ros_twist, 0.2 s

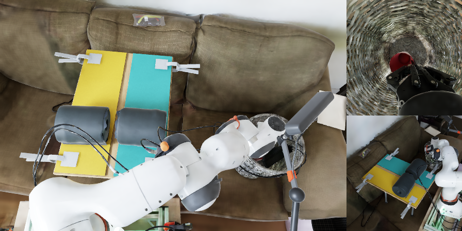R 337 -670 273, -8 -7 -99, -51 86 -2, 4. Camera 3 -204 1413, 43 -6 -90, -1 -100 6

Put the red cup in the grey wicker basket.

twist: {linear: {x: 0.004, y: 0.000, z: -0.002}, angular: {x: 0.01, y: -0.02, z: 0.01}}
gripper: {position: 0.000}
